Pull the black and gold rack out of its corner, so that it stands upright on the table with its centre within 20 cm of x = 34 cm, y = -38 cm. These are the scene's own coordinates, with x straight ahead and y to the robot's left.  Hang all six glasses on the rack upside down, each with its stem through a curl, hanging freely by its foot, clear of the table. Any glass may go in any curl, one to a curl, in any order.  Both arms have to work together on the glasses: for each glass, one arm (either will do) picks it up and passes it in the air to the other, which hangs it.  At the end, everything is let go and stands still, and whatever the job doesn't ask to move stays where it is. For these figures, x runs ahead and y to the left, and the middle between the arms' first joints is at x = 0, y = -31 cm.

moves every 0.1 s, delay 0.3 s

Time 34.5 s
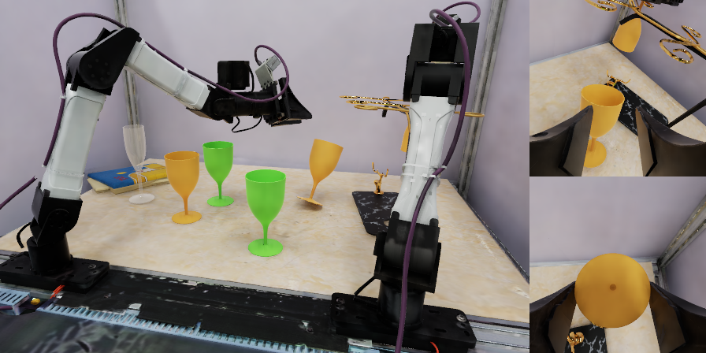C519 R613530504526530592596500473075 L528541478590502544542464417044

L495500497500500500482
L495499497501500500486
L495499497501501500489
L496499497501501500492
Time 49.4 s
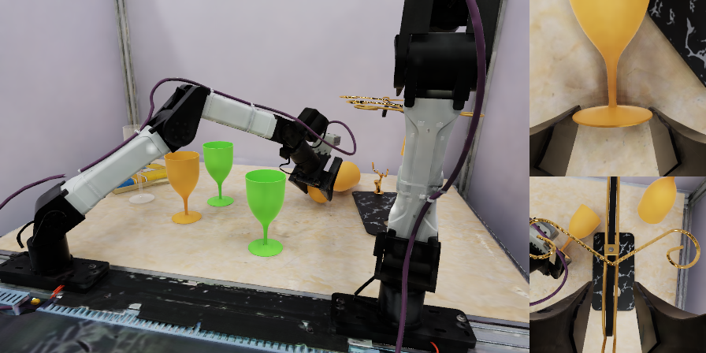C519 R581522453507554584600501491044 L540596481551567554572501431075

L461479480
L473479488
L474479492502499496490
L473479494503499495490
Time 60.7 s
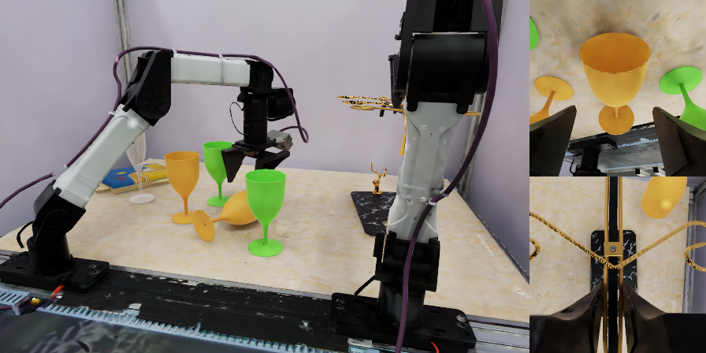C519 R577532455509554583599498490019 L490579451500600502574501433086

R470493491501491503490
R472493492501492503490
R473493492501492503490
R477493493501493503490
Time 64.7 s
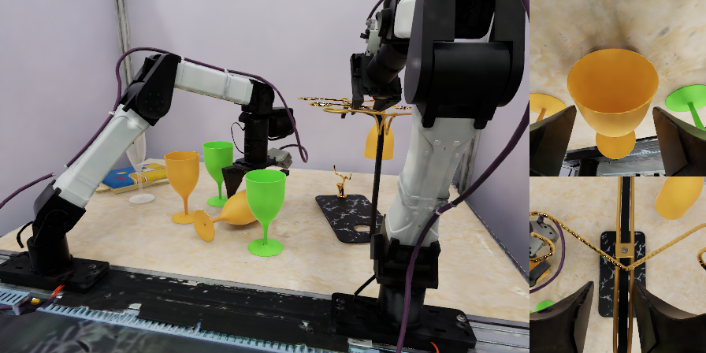C519 R555532450489554583599505509043 L489591450498600501574502432087

R512484496497504496540 L499506501
R503489500495504501533 L497504500500501500491
R495486506495505505506 L496504499500501501491
R495489509496505505500 L495504498499501501482
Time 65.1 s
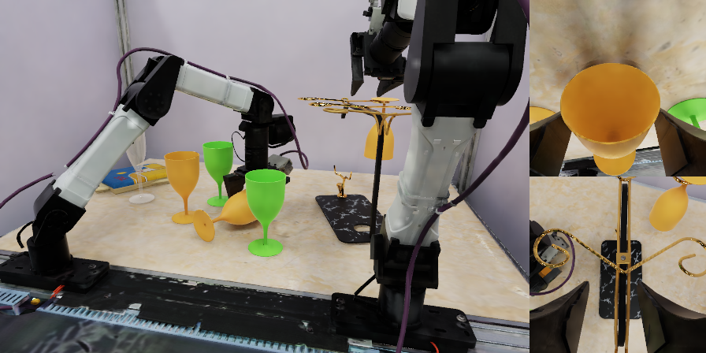C519 R555520449490549586599504510067 L490595451500600502574501433087

R490488514497506508500 L495503498499501501482
R488488515497508511500 L495503498499501501491
R486483520497508513500 L495503498499501502491
R485481522499509517500 L495497498499501502491
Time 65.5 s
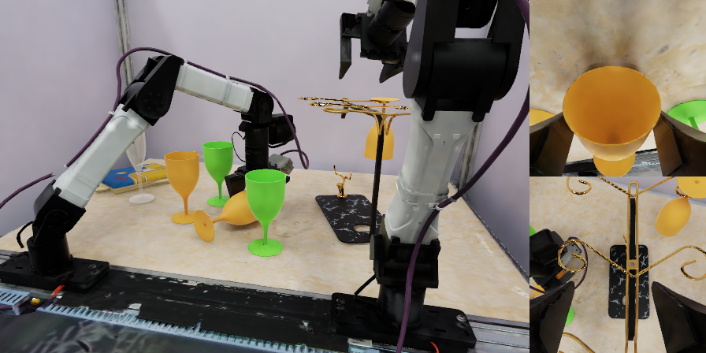C519 R551513450487549586599510510086 L491595451501600503574501433081

R487484522499510521500 L496490498
R490491520499511522500 L496475499501499500490
R492493519499510522500 L498460500504498497490
R494494519501508519500 L500453502505497494490
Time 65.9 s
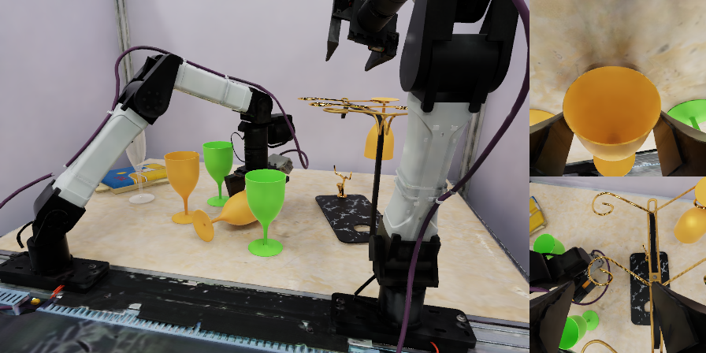C519 R544505454482545587597525507086 L491595451502600503573501432081

R496493520503508517500 L504440505509496490490
R498494520503507516500 L505434506512495487490
R499498520503507516500 L504433507513494486490
R501503517502506512500 L503447506511494489490
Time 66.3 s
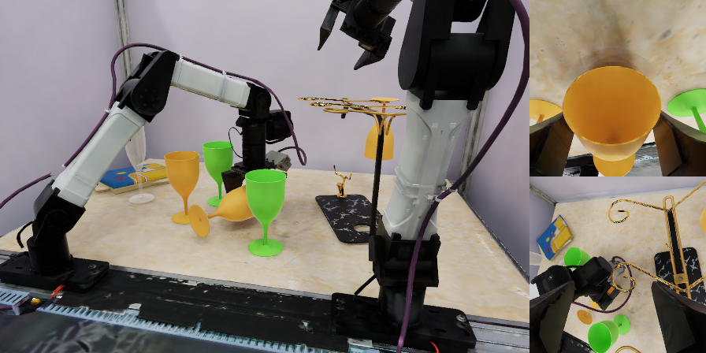C519 R541503456479543588590544500086 L489592450500600502573501432081

R502505517502506512500 L502451505511493490490
R503502515503507512500 L502454504510493490490
R504499515504507514500 L502450505512492489490
R505497512504507511500 L503455504510493490490
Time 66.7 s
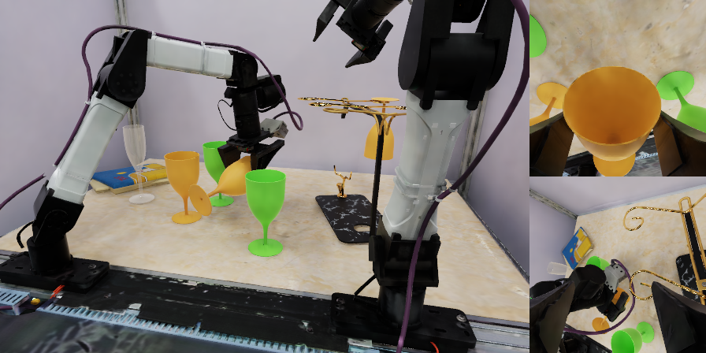C519 R538501459475537590580560497086 L490574451514598512575498433081

R505494511505507511500 L503450504512493489490
R505494511505507512500 L504448505512493488490
R505496512505507514500 L505443506513493486490
R506497511505507511500 L506447506512494487490
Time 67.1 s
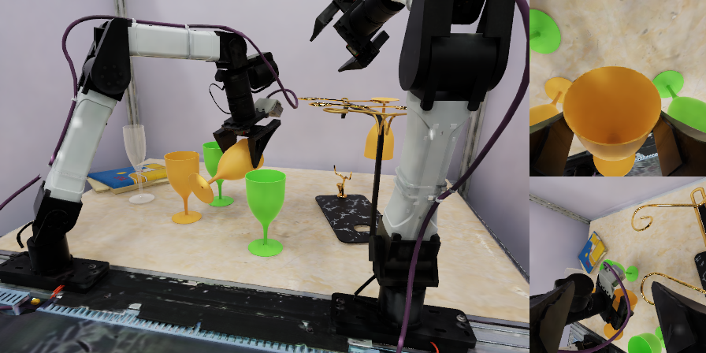C519 R536501461473534590571570495086 L489563452520596520577497436081

R506497512505507512500 L507442506513493485490
R506495513505508513500 L508439506514493484490
R505495513505508515500 L508436506514492483490
R506495511505507511500 L508445504512493485490
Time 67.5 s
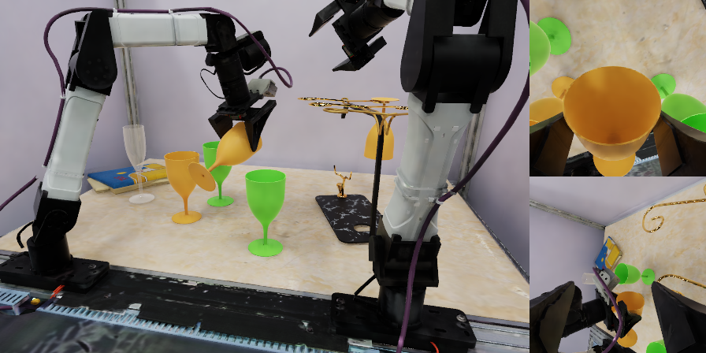C519 R535500462472528592560580494086 L488553453526592528579496439081

R507495512505508512500 L508442504513492484490
R506494512505509514500 L507442504513491482490
R506495512505509514500 L508442505513491482490
R504495513506510518500 L508435508514489477490
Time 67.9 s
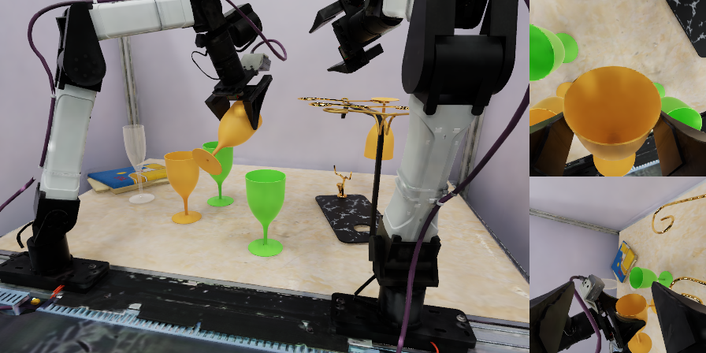C519 R534500464472523593548588493086 L488541455534586538582493443081

R503494515506511521500 L510428511515487473490
R505494513506510516500 L511440509513489476490
R506492514506511517500 L511442511512488474490
R506490514507512519500 L511444513511487472490
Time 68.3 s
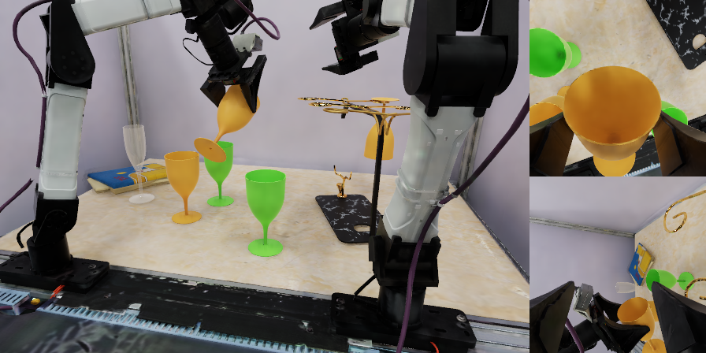C519 R533499465472517594532594493086 L487532455539580546584489448081

R506493514506512519500 L510449515510484470490
R506494514506511519500 L508453516509483468490
R510493512506510512500 L508458518507482467490
R512494510505509507500 L509460521507481465490
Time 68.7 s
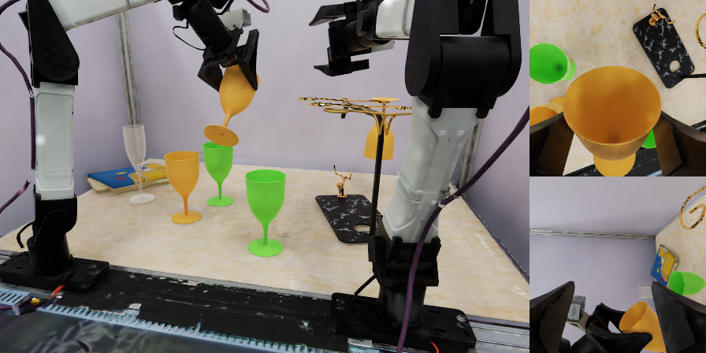C519 R531498468474510596513599494086 L488521457547569555586478454081

R512497508504508502500 L509460522506480464490
R511501507503508500500 L510460522506480464490
R510503507502507499500 L509457522506481463490
R510505507501507498500 L508455522507481463490
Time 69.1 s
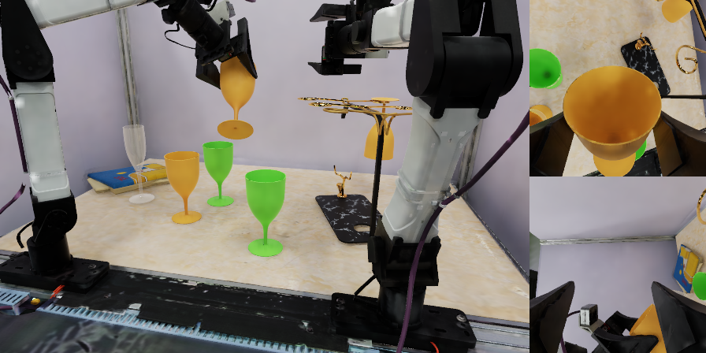C519 R530496469476503597499600496086 L487517459552558563586462465081

R509505506501506498500 L506455521507481462490
R507504504501504498500 L505454520507480462490
R504503503500502498500 L504453520506480462490
R502502502 L504452520506480462490
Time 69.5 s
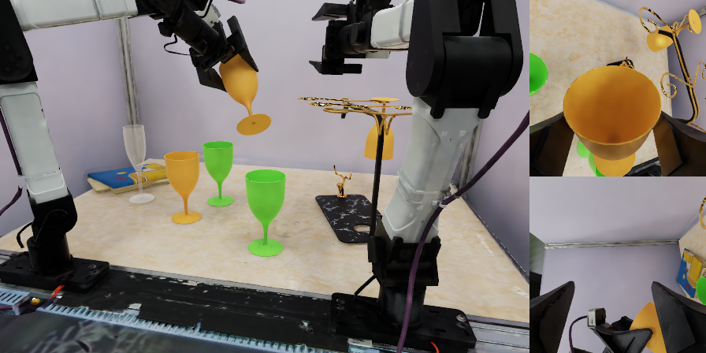C519 R531496470480502598498600498086 L488516462553546572579443478081

L503453519506481462490
L502454517506481462490
L500454516506481462490
L500453515507482461490
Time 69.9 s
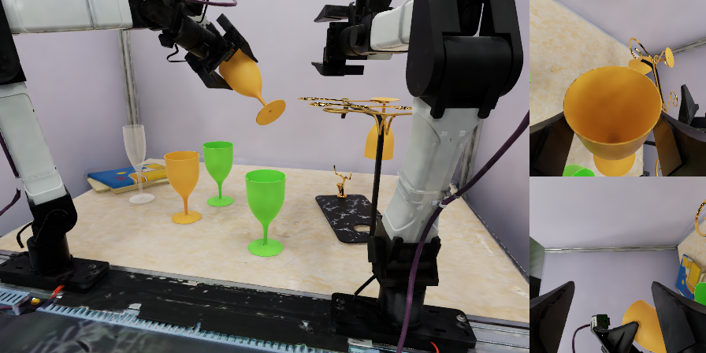C519 R533497470482501598499600498086 L488513466549533580567426490081

L500453513507482461490
L500453511507483462490
L500455508506487468490
L500458507506488470490
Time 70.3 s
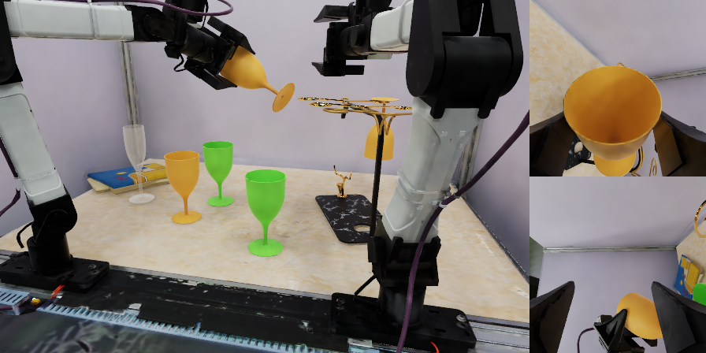C519 R533497470482501598500600498086 L487511471541522588549413499080

L500464507505489473490
L502469506504489474490
L503472506504490475490
L503476507503490476490
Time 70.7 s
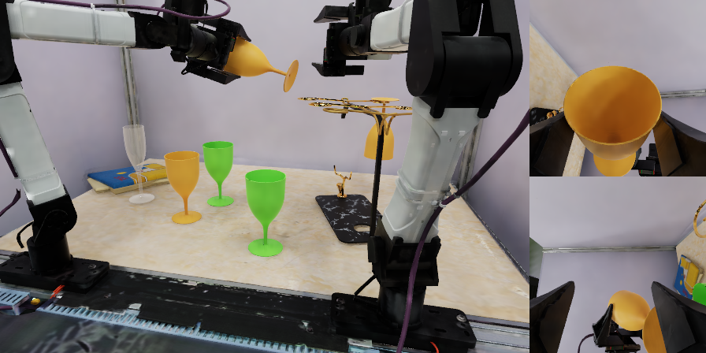C519 R533497471482502598500600498086 L486505474533512594529404502080

L503479505503493480490
L503481503503495484490
L504482500503497487490
L505483499503499490490
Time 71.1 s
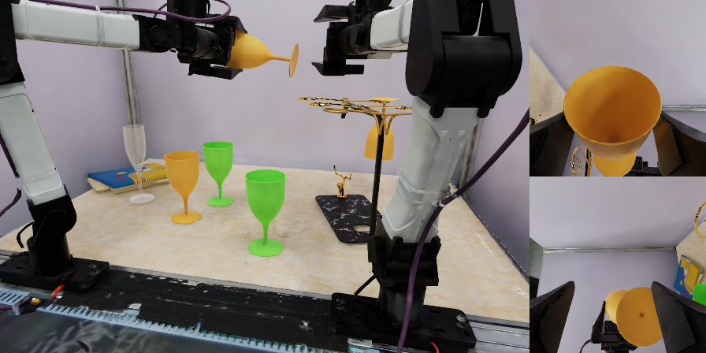C519 R533497471482502598500600498086 L485501476526506596514401503080

L506485498503499491490
L507486498503500492490
L506487498503500492490
L504489500502500494490
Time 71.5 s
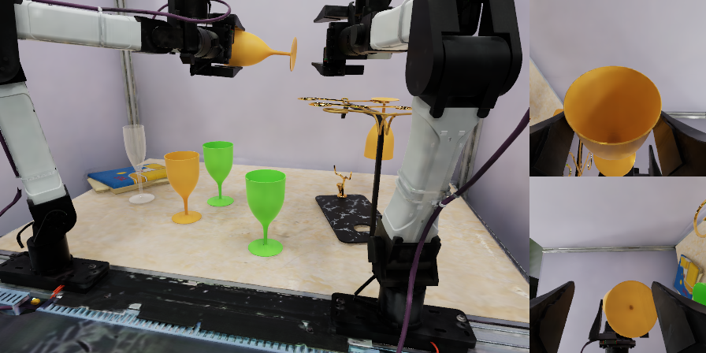C519 R533497471482502598500600498086 L485500477523505597509400503080

L501490500502500496490
L500493500
L500494500
L500495500
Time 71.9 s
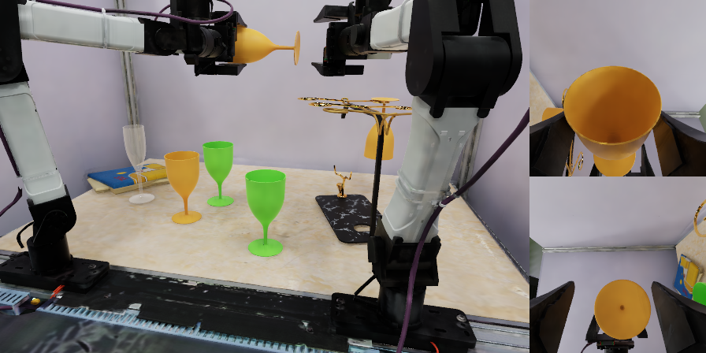C519 R533497471482502598500600498086 L486498477523502597503400501080

L500497500
L500497500
hold
hold
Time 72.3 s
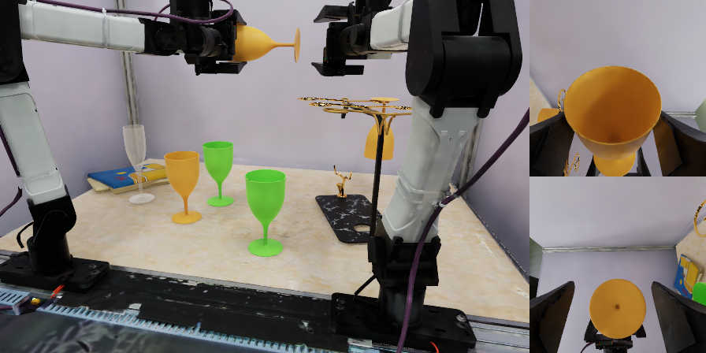C519 R533497471482502598500600498086 L486497477523501597501400500080

hold
hold
hold
hold
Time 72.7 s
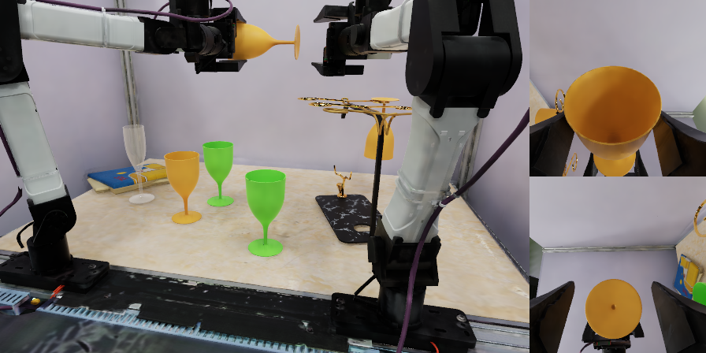C519 R533497471482502598500600498086 L486496477523500597500400500080

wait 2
L499502500
L499502500
R496499499
R493499498501498500500
R484499496501496500500
R477499494501494500500
R478499494501495500500
R480499494501495500500
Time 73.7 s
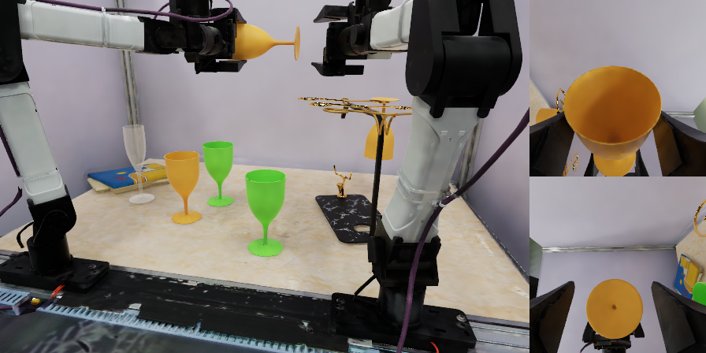C519 R532497471482502598500600498086 L486497477523500597501400500080

R483499495501496500500
R483499495501496500500
R485499495501497500500
R488499496501497500500
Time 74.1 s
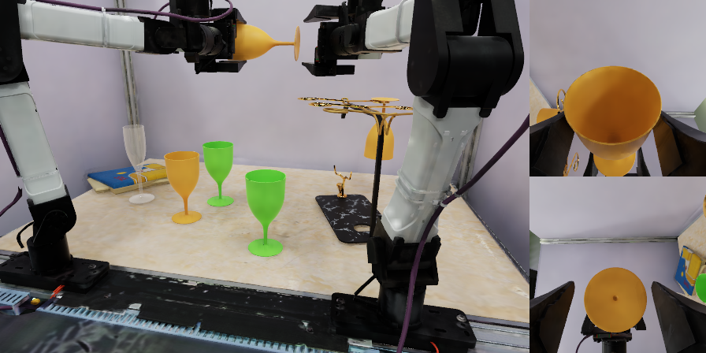C519 R526497469477502597500600498086 L486497477523500597501400500080

R490499496
R491499497
R492499500
R495499503
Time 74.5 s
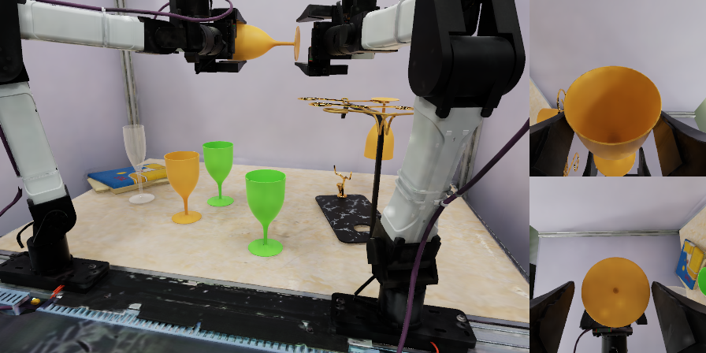C519 R522497468473502596500600498086 L486497477523500597501400500080

R498499504
R499499504
R500498502501500500491
R500497499501500500491
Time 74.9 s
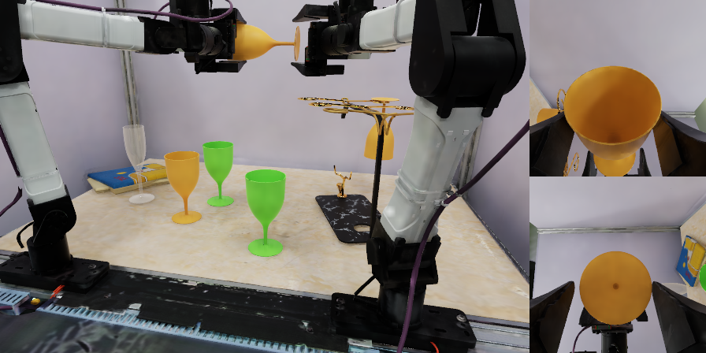C519 R520497468471502596500600498086 L486497477523500597501400500080

R500497499501500500482
R501497499501500500482
R501497499502500500482
R501497500502500500491
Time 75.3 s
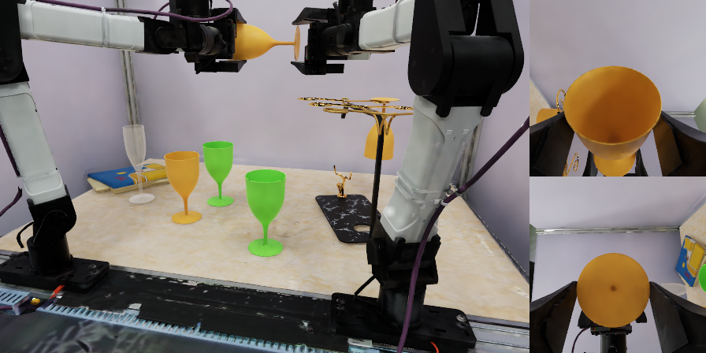C519 R520497468471503596500600497077 L486497477523500597501400500080

R501497499502500500491
R501497499502500500491
R500497499
R500497499
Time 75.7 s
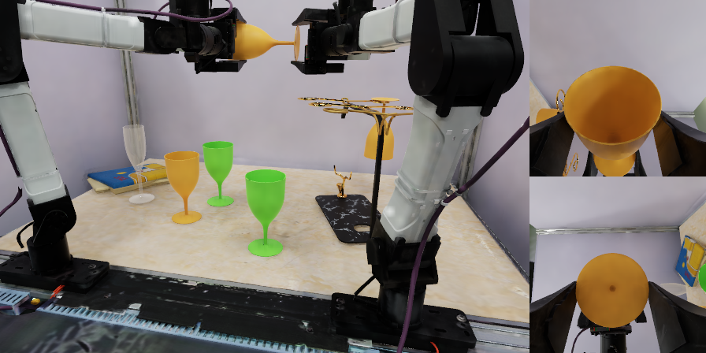C519 R520497468471503596500600497076 L486497477523500597501400500080

R500497499
R500497499
R500497499
R500497499
R500498500
R500498499 L500501500499500500514
R500498499 L500501500499500500508
R500498499 L500501500499500500507
hold
L501502500
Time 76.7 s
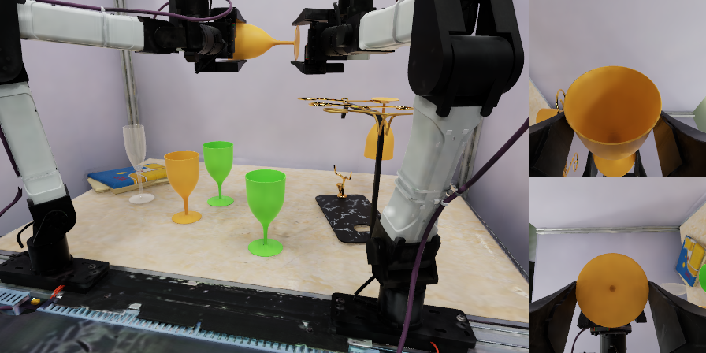C519 R520497468471502596500600498076 L486496477523500597501400500083

L501502501
R507501498 L494502502
R513501496 L488501504
R526497492498501497490 L479502502500500501500
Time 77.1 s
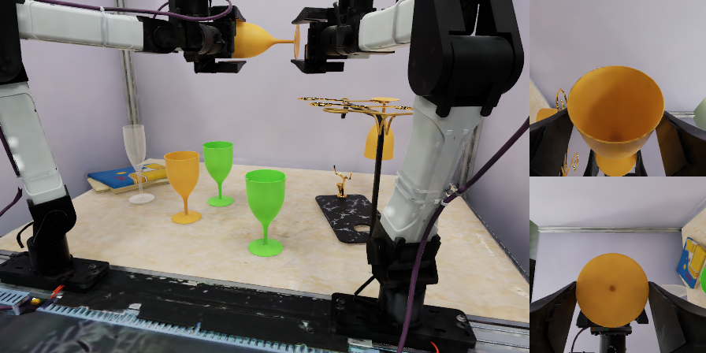C519 R520497469471500596501600500076 L486496476523500597501400500086

R538494488498503494490 L472504502501501502500
R539493486497503493490 L473506500501502502500
R539490483496504490490 L483512492502505505500
R536489482495503486490 L494516484503508508500
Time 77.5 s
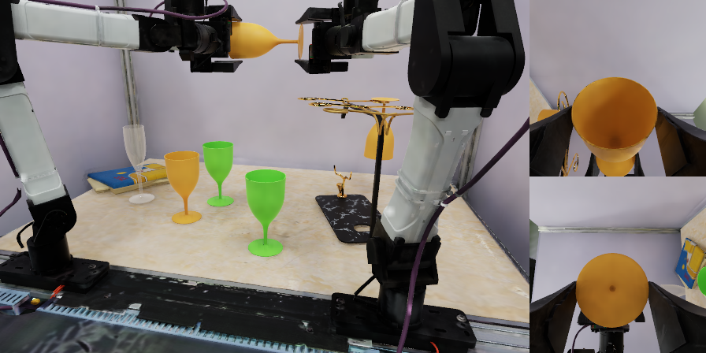C519 R524496468471500596502600500076 L482496477522501598501400501086

R538489482494503483490 L500520477504510510500
R529495485494502486490 L503513481505509508500
R529499484493502485490 L504510476507510508500
R530502484491502485490 L506510470508512508500
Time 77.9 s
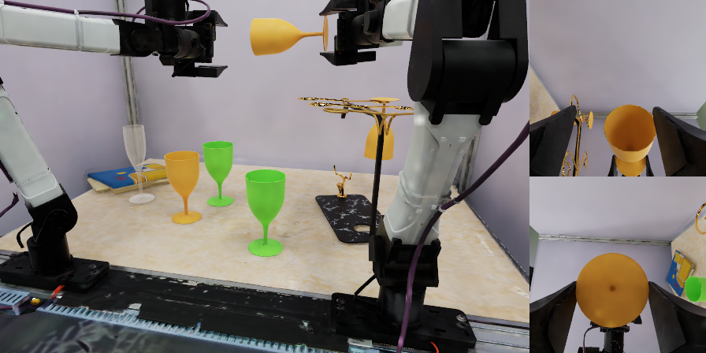C519 R537491464478501597509600501076 L475500475524502597506400501086

R538499482491503483490 L507516463509513510500
R530499486493503486490 L506510471508511508500
R528503487492502486490 L506509471509511508500
R529508488489502486490 L506511471509511509500
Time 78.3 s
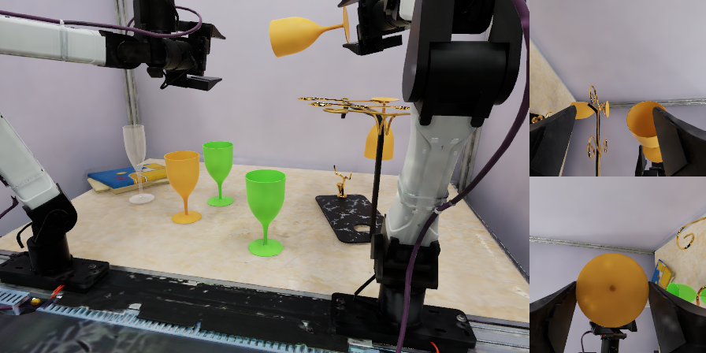C519 R546488461482505598521598499076 L473506469529503596514401499086

R538504486489503485490 L506519464509513511500
R532505490491503488490 L506512472508511509500
R529509490490502488490 L505511473509511509500
R529512490489502488490 L506512472509511510500
